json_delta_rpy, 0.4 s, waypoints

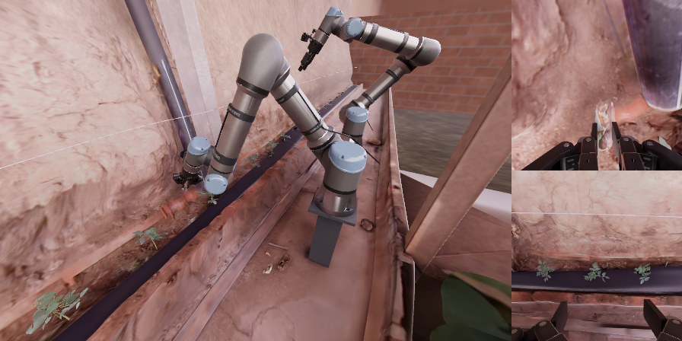R 371 -371 620, 47 -1 -88, -1 -100 1, 88. L 668 417 145, 54 -11 -84, -61 -73 -30, 20. Camera 6 959 690, 39 -77 -50, -89 -46 0

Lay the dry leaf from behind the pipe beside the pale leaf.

{"left": {"position": {"x": -140.5, "y": 115.4, "z": 22.8}, "rotation": {"roll": -4.3, "pitch": 6.0, "yaw": -6.8}, "grip": 0.00}}
